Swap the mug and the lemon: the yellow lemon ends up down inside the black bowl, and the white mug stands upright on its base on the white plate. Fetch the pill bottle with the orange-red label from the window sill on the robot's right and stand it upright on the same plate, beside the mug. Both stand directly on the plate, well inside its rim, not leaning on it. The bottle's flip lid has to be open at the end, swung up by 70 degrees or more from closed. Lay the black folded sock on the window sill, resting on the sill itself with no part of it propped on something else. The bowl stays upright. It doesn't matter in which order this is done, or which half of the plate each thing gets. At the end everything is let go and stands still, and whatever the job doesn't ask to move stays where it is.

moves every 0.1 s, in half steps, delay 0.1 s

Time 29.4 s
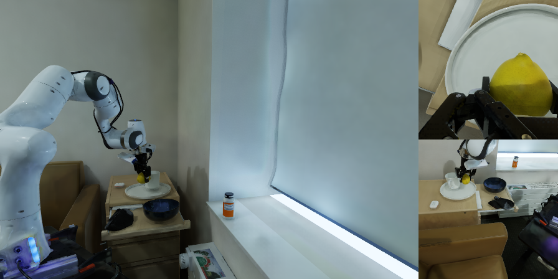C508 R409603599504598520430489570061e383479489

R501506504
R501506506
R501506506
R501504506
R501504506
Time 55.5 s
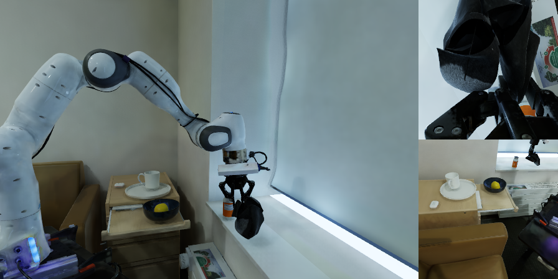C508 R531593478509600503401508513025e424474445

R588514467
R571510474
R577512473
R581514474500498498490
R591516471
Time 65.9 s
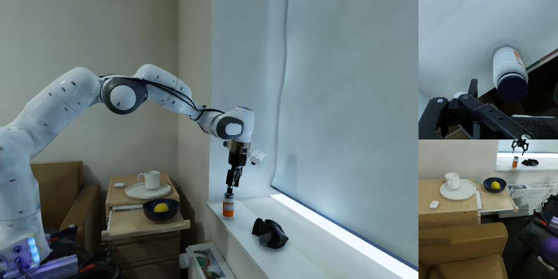C508 R526589506487599506461501408085e433487448

R494498497
R494498497
R494498497
R494498497
R488520500498502502489
R483542504500506502490
R481562505500506500492
R489574508500506498500
R497566510501506496500
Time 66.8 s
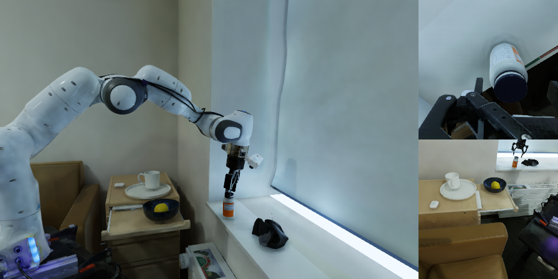C508 R522594506485599505461499408074e433487448

R502554510501508496500
R509534509501508496500
R511520510501506496500
R513512510501506496500
R513510510501506496500
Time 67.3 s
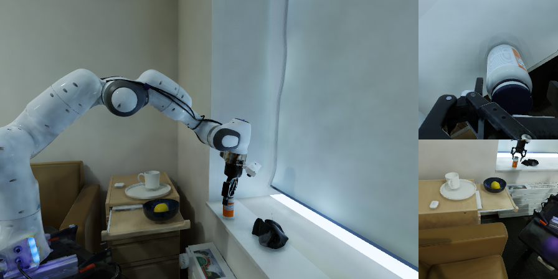C508 R521600506485599505461499408074e433489448

R513510510501506496460
R513510510501506496460
R513510510501504496460
R509510507501504496460
R507506505500502498460
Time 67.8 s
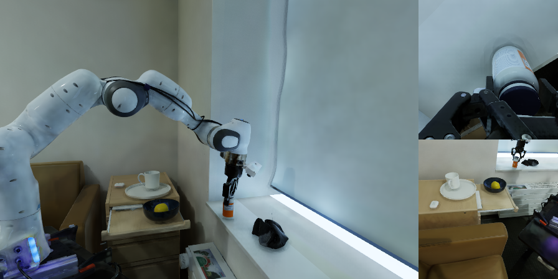C508 R522600507486599506459500409050e434489448

R506506503500500498460
R506506501500500500460
R504506501500500500460
R504506501
R504506501
R504506501
R502506500
R502482500
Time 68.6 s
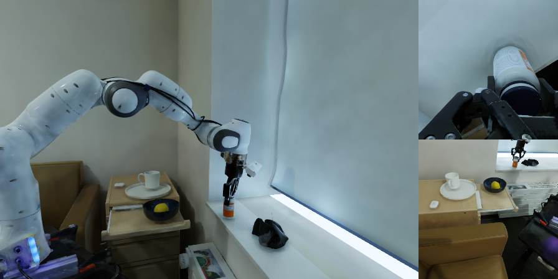C508 R522600507487599506458500409050e434489449

R502456500
R500436500
R498418500
R490426497
R485438494
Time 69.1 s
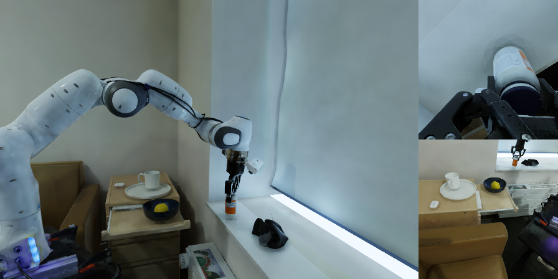C508 R525595508488599507458501409050e433489449

R483456493
R481466493
R481470493
R481470493
R485472494
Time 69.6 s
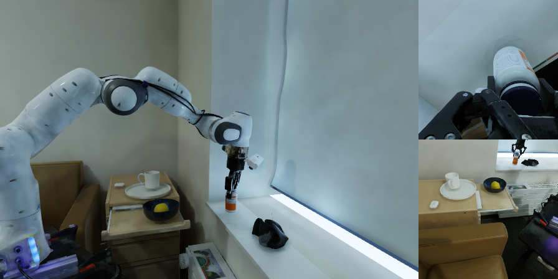C508 R524593508487599506458501409050e433487448

R489478494
R491488493
R493498495
R493506495
R496506497
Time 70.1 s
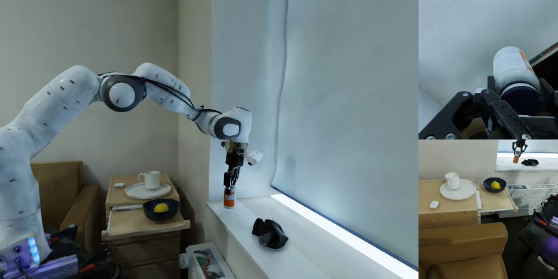C508 R522589507486599506458500409050e432485448

R498504500
hold
R504498503
R506498503
R506500503
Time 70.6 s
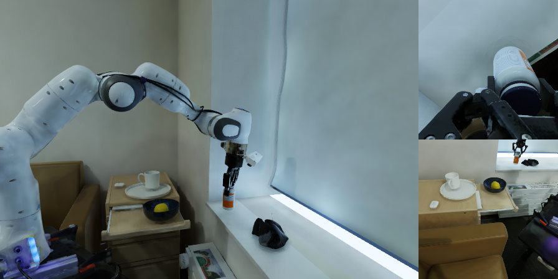C508 R522590507486599506458499409050e432485448

R504502503
R504502503
hold
hold
hold
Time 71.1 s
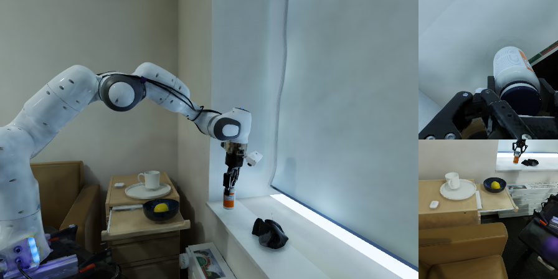C508 R522590507486599506458500409050e431484448

R474502514500504500490
R447502527500510500490
R441500528498510500490
R427496531498512500490
R418492532498514500490
R408490535498516500490
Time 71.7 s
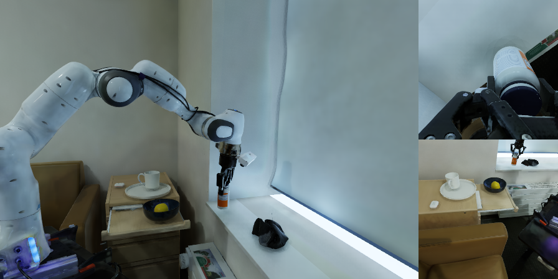C508 R515591512487599507454500411050e429481448

R423490525500514500490
R421490525500514500490
R419492526500516500490
R412494531500518500490
R427494526500516500490
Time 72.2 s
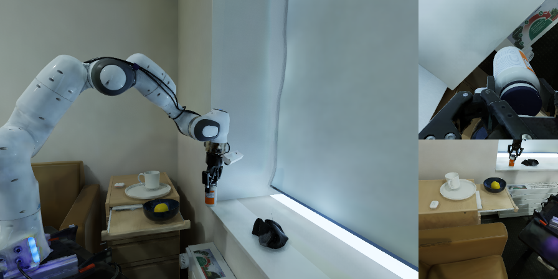C508 R500591519488599507446500416050e422473449

R425492529500516500490
R424490533500518500490
R415492538500518500490
R432492532500514500490
R430492536500516500490
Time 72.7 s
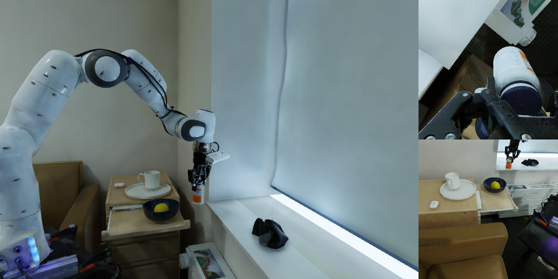C508 R486591526489599508439500421050e416467451

R431492540500518500490
R424492547500520500490
R438492537500516500490
R437492543500518500490
R436492547502520500490
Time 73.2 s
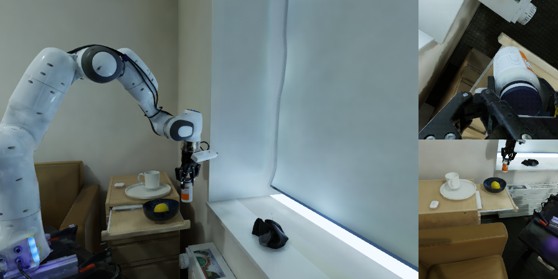C508 R473591534490599508431499427050e411464454

R431494554502522500490
R443494544502518500490
R442494548500518500490
R441494554500520500490
R438494564500522500490
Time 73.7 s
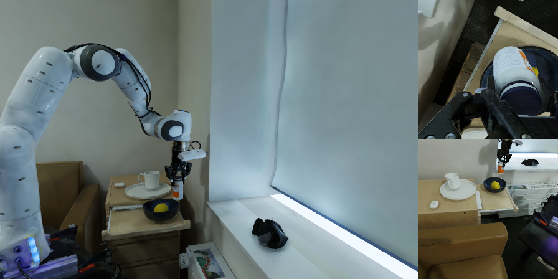C508 R462591543491599510424499435050e407463457

R450494551500518500490
R450496553500518500490
R451498557500520500490
R446500565500524498490
R457500554500518498490
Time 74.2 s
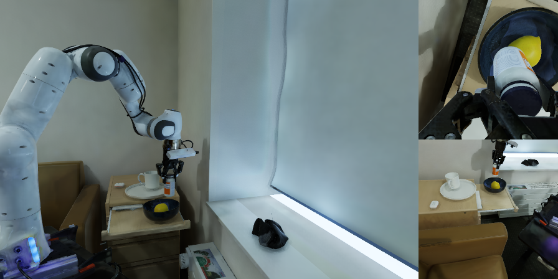C508 R450591553492599511416499445050e404463461

R457504556498518498490
R457508558498520498490
R453510568498522498490
R467510558498518498490
R468510564498518498490
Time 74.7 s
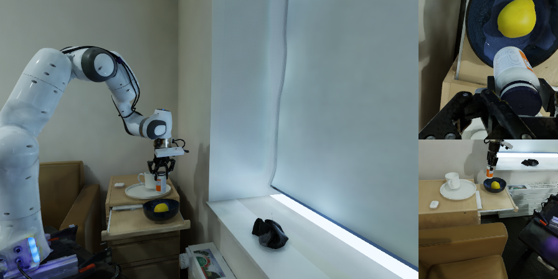C508 R438591563492599512410498455050e400463465

R469510570497520495490
R464512580497522495490
R474512569497516495490
R469514572499516496490
R469514574499518496490
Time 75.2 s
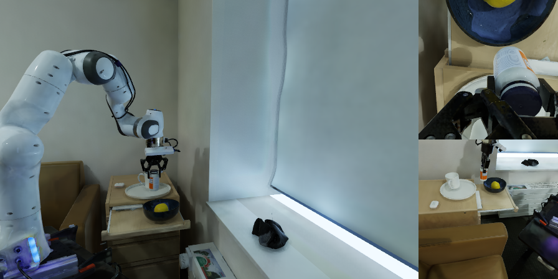C508 R428591573494599512406498466050e396465470

R464514582497522495490
R474512569497516495490
R469514572497516495490
R467516574496518497490
R462516579496520497490
